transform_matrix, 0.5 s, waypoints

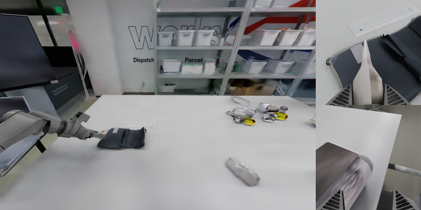R 40 -934 167, 24 -72 -65, -95 -30 -1, 71. L 425 397 99, 55 -33 -76, -51 -86 1, 44. Base. Camera -119 25 639, 86 0 -50, 0 -100 0
right matrix: 0.190 -0.953 0.237 0.040 -0.619 -0.304 -0.724 -0.934 0.762 -0.010 -0.648 0.167; gripper: 0.071
left matrix: 0.662 -0.505 0.553 0.425 -0.381 -0.863 -0.331 0.397 0.645 0.008 -0.764 0.099; gripper: 0.044
base: 0.000 0.000 0.000

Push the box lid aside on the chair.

right matrix: 0.195 -0.955 0.222 0.034 -0.621 -0.296 -0.726 -0.969 0.759 0.004 -0.651 0.115; gripper: 0.072
left matrix: 0.660 -0.503 0.558 0.448 -0.379 -0.864 -0.331 0.394 0.649 0.007 -0.761 0.058; gripper: 0.035
